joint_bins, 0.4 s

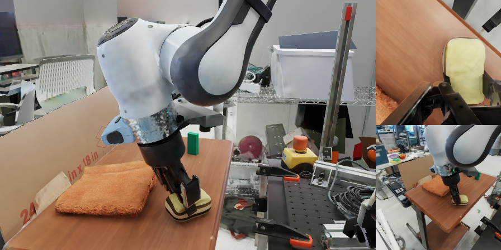R joints 16 32 7 -115 -17 128 -13, 489 169 27, -23 -25 -94, -73 68 -1, 41. Camera 336 707 363, 25 -92 -30, -97 -26 0

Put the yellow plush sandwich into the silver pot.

111 99 126 119 134 125 103 2
